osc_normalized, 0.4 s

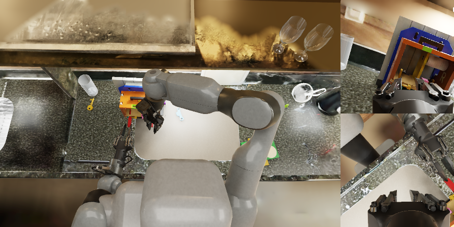R 322 64 212, -29 7 -95, 60 79 -13, 30. L 361 187 140, 98 -16 -9, -12 -93 36, 31. Camera 50 -5 1217, 33 -1 -94, 1 -100 1

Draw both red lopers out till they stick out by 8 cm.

[0.044, -0.034, -0.046, -0.054, -0.056, 0.453, 0.30, 0.044, 0.023, -0.118, 0.420, 0.098, 0.092, 0.30]
